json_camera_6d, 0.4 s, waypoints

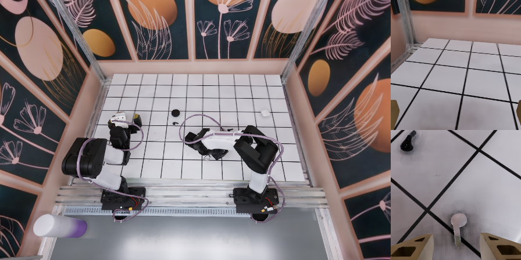R 130 87 987, 51 4 86, 61 69 -39, 36. L -352 -63 1000, -15 -77 62, 99 -15 5, 93. Camera 947, -2 -49 -87
{"right": {"position": [0.130, 0.087, 0.987], "rotation": [0.608, -0.723, -0.326, 0.608, 0.689, -0.394], "gripper": 0.036}, "left": {"position": [-0.352, -0.063, 1.000], "rotation": [-0.052, -0.618, -0.785, 0.987, -0.152, 0.055], "gripper": 0.093}}

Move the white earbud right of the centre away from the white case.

{"right": {"position": [0.143, 0.087, 1.003], "rotation": [0.593, -0.734, -0.331, 0.609, 0.678, -0.412], "gripper": 0.035}, "left": {"position": [-0.352, -0.064, 1.000], "rotation": [-0.052, -0.618, -0.785, 0.987, -0.152, 0.055], "gripper": 0.093}}
